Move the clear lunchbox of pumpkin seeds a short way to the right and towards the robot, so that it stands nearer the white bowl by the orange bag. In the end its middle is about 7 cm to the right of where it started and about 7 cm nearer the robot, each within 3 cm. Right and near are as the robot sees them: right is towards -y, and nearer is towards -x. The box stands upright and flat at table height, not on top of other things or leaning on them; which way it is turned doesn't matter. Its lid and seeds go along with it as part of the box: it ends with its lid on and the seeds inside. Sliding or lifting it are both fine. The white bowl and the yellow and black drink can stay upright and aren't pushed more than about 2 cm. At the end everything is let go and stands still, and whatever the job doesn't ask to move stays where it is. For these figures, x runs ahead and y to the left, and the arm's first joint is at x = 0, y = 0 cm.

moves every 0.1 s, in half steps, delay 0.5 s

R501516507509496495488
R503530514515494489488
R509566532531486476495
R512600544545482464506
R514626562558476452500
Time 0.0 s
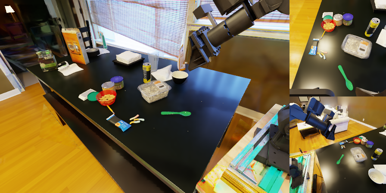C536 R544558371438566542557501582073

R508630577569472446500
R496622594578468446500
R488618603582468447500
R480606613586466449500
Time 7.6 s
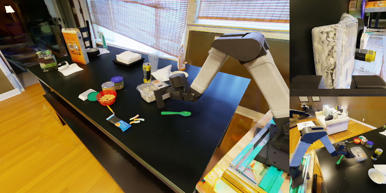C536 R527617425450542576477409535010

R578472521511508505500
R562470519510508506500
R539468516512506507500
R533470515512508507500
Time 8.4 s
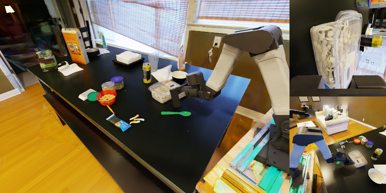C536 R547619427450546574475411538010

R523486514510512506500
R521492513510512506500
R521498513510512506500
R520500515510512506500
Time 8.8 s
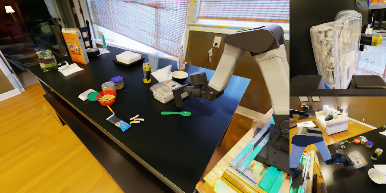C536 R549619427449545573475411537010

R521500513509512504500
R521500511507512503500
R521500511506512502500
R521500511506512502500
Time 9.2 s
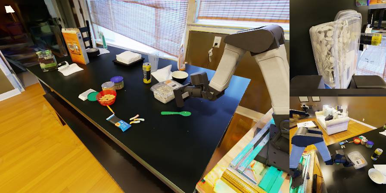C536 R550619427448544573475410536010

R521500511506512502500
R521500511506512502500
R522500509504510502500
R520500508504510502500
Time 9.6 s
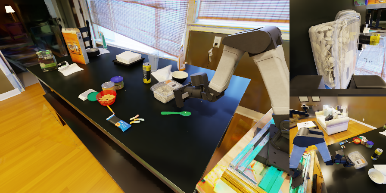C536 R549619427448542574476409535010

R517500505502508501500
R510500502
R503500499
hold
hold
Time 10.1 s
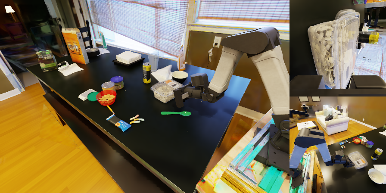C536 R550619428449540576477408533010

hold
hold
R499500497500498500524
R499500497500498500524
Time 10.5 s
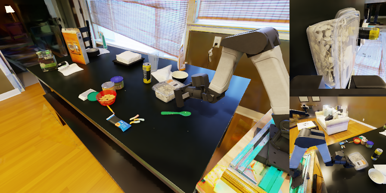C536 R552619429451540578478408533009

R496500498500498500516
R493496501
R493496501
R491496501
R493496501
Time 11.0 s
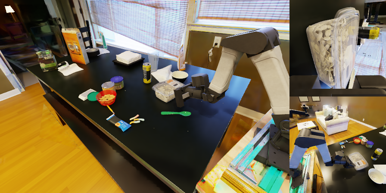C536 R553619429452540578479408534026

R493496501
R504488484500498500518
R515480467500498500518
R533446440500498500510
R541402426
R525400454509500506500
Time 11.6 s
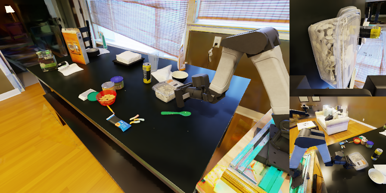C536 R553620429452540578479408534033

R504430480510500506500
R496484494
R501510492
R503510493
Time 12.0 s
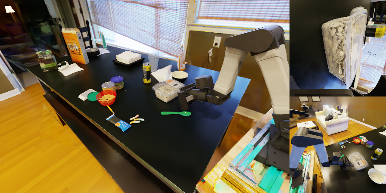C536 R558619422453545576476410538052

R505510493
R503510493
R505510493
R502506494
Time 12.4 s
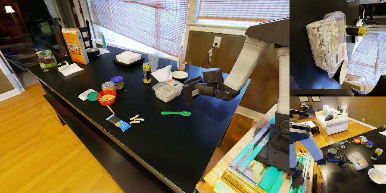C536 R559607419451538579480407532052

R503504499
hold
hold
hold
